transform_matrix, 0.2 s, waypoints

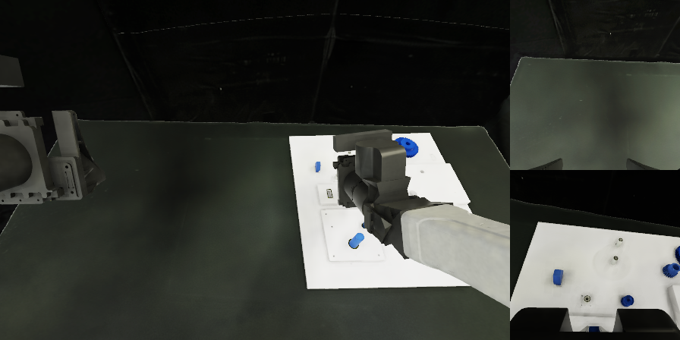R 423 -209 34, 77 -5 -63, 4 -99 13, 10. L 330 253 234, 75 0 -67, 1 -100 1, 73. Camera 136 -12 539, 56 1 -83, 0 -100 -2
right matrix: 0.636 0.039 0.771 0.423 0.123 -0.991 -0.051 -0.209 0.762 0.127 -0.635 0.034; gripper: 0.010
left matrix: 0.666 0.008 0.745 0.330 0.012 -1.000 0.000 0.253 0.745 0.009 -0.667 0.234; gripper: 0.073

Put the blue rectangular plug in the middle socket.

right matrix: 0.597 0.024 0.802 0.422 0.066 -0.998 -0.018 -0.211 0.799 0.064 -0.597 0.032; gripper: 0.000
left matrix: 0.667 0.008 0.745 0.330 0.012 -1.000 0.000 0.253 0.745 0.009 -0.667 0.234
